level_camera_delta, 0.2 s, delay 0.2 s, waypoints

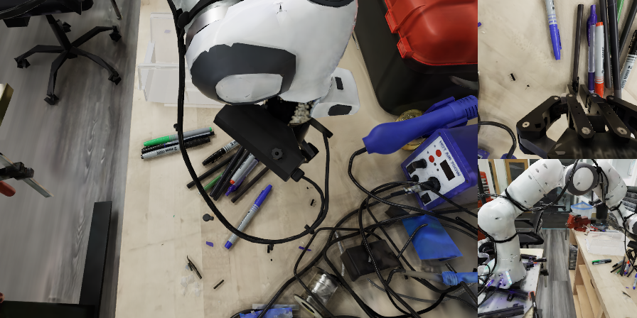R 78 527 281, 0 100 0, -72 0 70, 18. Camera 546, 1 89 46, 100 -1 0

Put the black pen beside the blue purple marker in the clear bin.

R500500500500502501482
